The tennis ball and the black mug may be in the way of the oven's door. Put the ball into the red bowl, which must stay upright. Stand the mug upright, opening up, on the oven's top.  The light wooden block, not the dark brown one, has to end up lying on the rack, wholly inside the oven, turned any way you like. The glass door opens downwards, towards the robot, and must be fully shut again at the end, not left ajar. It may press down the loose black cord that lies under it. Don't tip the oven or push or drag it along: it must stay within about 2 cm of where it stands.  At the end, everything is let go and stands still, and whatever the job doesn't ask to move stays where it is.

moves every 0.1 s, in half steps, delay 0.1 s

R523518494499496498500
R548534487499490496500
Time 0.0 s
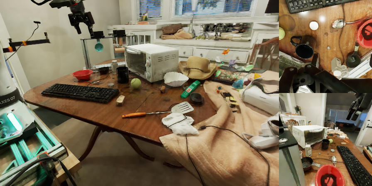C526 R421520468510598516412501547089e363424354

R551536488499490496500
R569544484498486494500
R577548483498484494500
R585554482497482492500
R571544485497486492500
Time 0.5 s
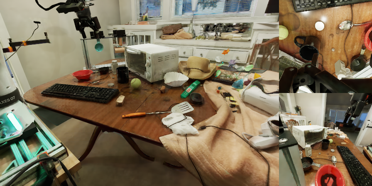C526 R429527465509598515409502542089e366424357

R573546484497484492500
R573548484497482492500
R582552481497480492500
R570542483497484492500
R572546483497484492500
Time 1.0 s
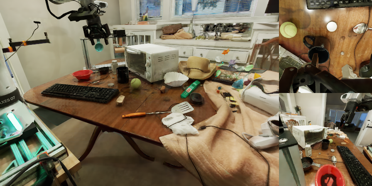C526 R441535462510598515406505534089e372423363

R576546486497482491500
R584550485497482491500
R572540487497484492500
R576542487497484492500
R581542490497482492500
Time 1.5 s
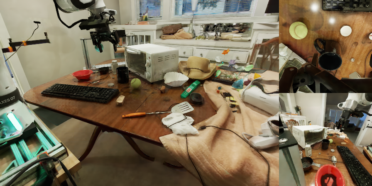C526 R453544458512598514404508527089e379424369

R590548489497480492500
R576540494497484492500
R578544493498484494500
R581546494498484494500
R588550492498482494500
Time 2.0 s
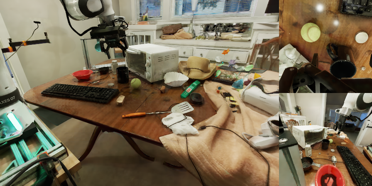C526 R464553455514598513402511518089e386426376

R575540494499486496500
R573546497499486496500
R573550501501486496500
R571552502501488496500
R566550502501488496500
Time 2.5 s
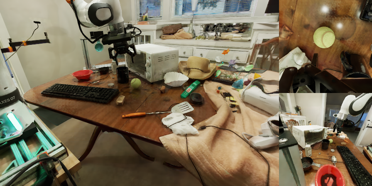C526 R476561452515598512401514510089e394429382

R552536503501492496500
R539530507501494497500
R529526511
R524526513
R521524512
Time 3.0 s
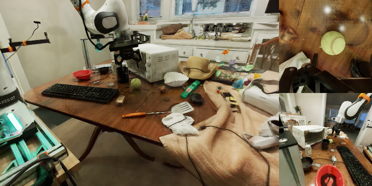C526 R482569452515598511401515506089e400433388

R521522512
R519520510
R519518510
R519518510
R517514511
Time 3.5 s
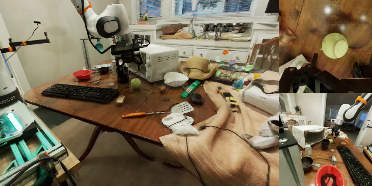C526 R483573452515598511401515506089e403435390

R515508512
R515502512
R512498510
R512498510
R509498507
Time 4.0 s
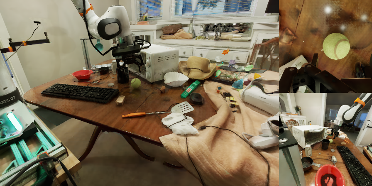C526 R484574453516598512401515506089e404436391

R506500504
hold
hold
hold
hold
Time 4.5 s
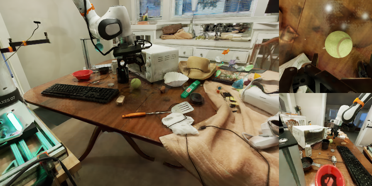C526 R485575453516598513401515505089e406437392

hold
R503524503
R508548506
R511568507
R513572508
R513566508
R513548508
R512536509
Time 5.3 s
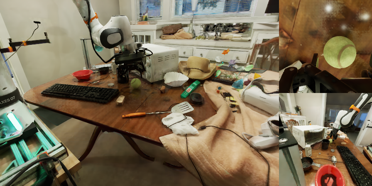C526 R486585454516598513401515505089e410442396

R509526507
R507522508
R506520506
R506520504
R506520504
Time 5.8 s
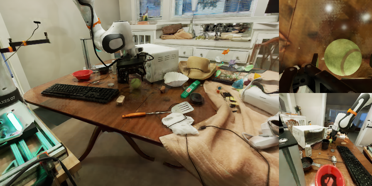C526 R487590455516598513401515505089e414446398

R506520504
R505514502
R503508503
R503504501
hold
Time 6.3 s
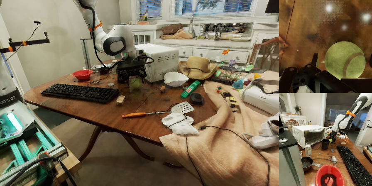C526 R488593455516598513401515506089e415448400

R501498502500498500460
R501498502500498500460
R500500500500498500460
R500500500500500500460
R499500498500500500460
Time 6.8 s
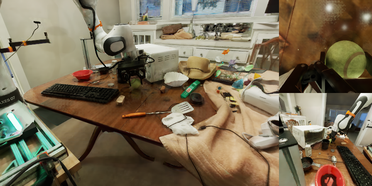C526 R488593456516598513401515505066e416448400

R498500501500500500460
R497500499500500500460
R497500499500500500460
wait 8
R494464494
R488430490
R475382483
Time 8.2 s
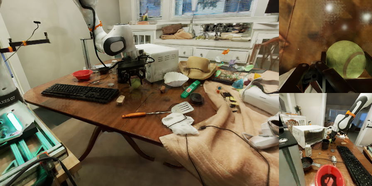C526 R488592456516598513401516505065e415447399

R464344477
R429338487
R433376486
R408394497497502503490
R402436505498504505490
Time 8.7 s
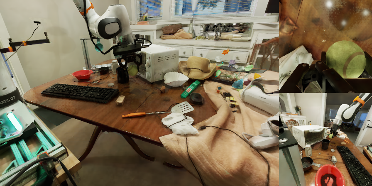C526 R483571457516597516401516504065e404436391

R397460516496504506490
R398476524496504506490
R419482518495504504490
R423486521
R423486523497504503490
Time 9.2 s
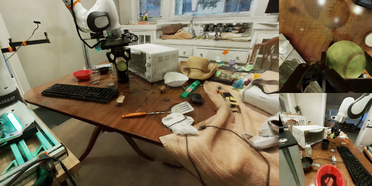C526 R467566463513598516401513503065e395431387

R415488529
R427486522
R426486524498504501490
R425486527499506503490
R418486532
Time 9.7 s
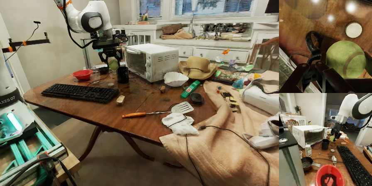C526 R453567470511598516401510503065e392431388

R432486524
R428486526500504500490
R427486528
R420488533500504500490
R434486528
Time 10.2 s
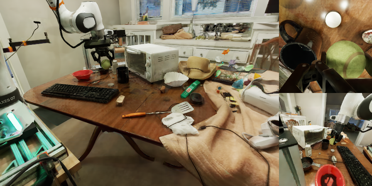C526 R440567478508598517400508503065e389430389

R432488529500504500490
R432488531
R424490536502504499490
R436490529
R436490534502504499490
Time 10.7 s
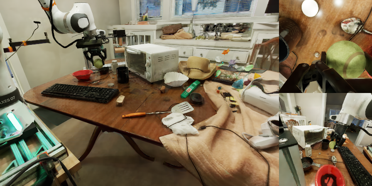C526 R426567485506598518400506503065e386430391

R434492536500506500490
R428494541
R440494539500506500490
R439496543
R438498548500504500490
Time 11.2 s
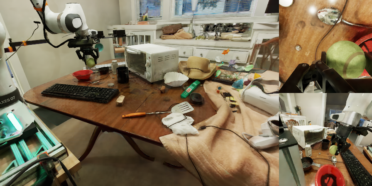C526 R412567491505598519400504503065e383430392

R430500555500504500490
R443502548
R439506549500504500490
R441508549
R441510549500504500490
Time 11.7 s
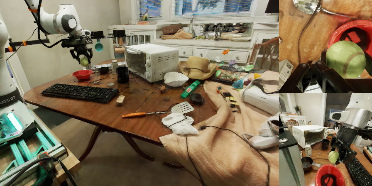C526 R399567498503598520400502503065e382432395

R447508547
R464506536
R480516528
R493522522
R499526520
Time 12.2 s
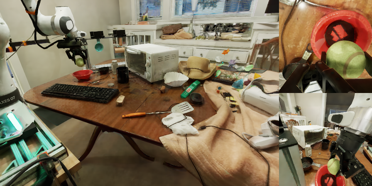C526 R390569503501598520400501503065e381434399

R500526517
R502524516
R502520516501506497490
R504518516
R504518516
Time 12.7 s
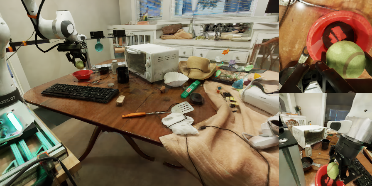C526 R388574503501598520400500503065e381436403

R504514516
R505508515
R507502514
R509498514
R508498512
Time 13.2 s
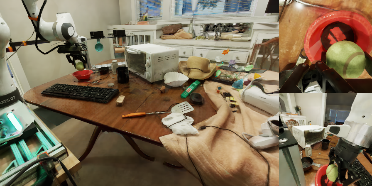C526 R388576504500598521400499504065e382437405

R508498512
R505500509
R504500505
hold
hold
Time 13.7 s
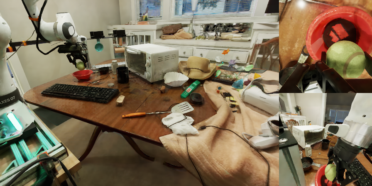C526 R389576505503598521400501505065e381437405

hold
hold
hold
hold
R499518498
R499536498
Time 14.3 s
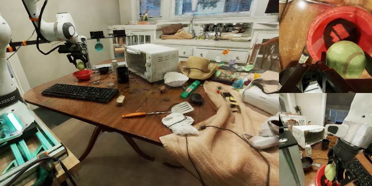C526 R389576505503598521400502506065e381438406

R499550498
R499554503
R498550507
R498536511
R498528511
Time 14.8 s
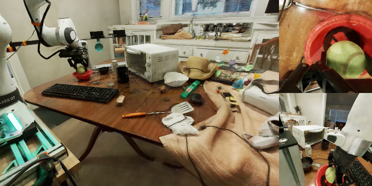C526 R389584504503598519400502505065e382440410

R500522511
R499520509
R499520509
R499520509
R499518509
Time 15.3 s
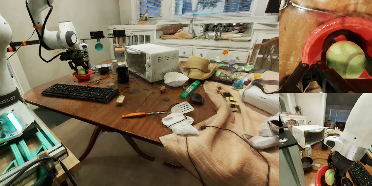C526 R389588504503598519400502505065e382443413

R499514509
R499508509
R501504508504500501514
R501500508504500501513
R500500506504500501513
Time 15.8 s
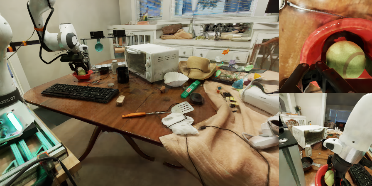C526 R389590504503598519400502505068e382444414

R499500504504500501506
hold
R499504498
R499502496
R501502496
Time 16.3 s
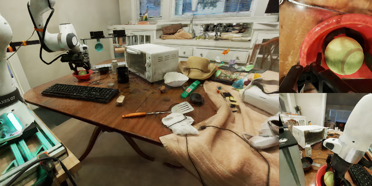C526 R389590506503598521400502505077e382445415

R501500496
R501498496
R499498496
R499498496
R499498496
R499498496
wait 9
R499462498
R499428498
R514390493500502500468
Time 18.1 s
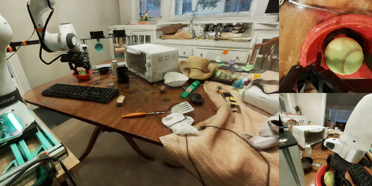C526 R389589506503598522400502505077e382443413

R528364484498506501468
R555386470498512501472
R572418459499516503481
R583452453501518502490
R562480461499512503500
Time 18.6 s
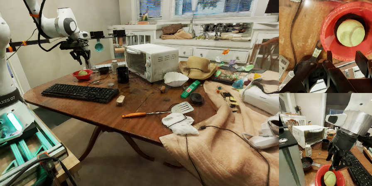C526 R397569505506597524401503513046e382434401

R564492466499512503500
R568494471501514504500
R581492471503516503500
R568492478505512502500
R572490476505512502500
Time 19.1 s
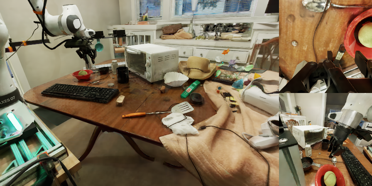C526 R411567498509597524403503524045e384432396

R574490476507514502500
R584490474507516502500
R571492479504512501500
R573492478504512501500
R575490477506514500500
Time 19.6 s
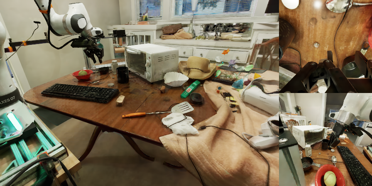C526 R425565493512596525406502535045e386431393

R585490476506516500500
R571492479504512501500
R575492477504512501500
R572494481507512502500
R572494483506512500500
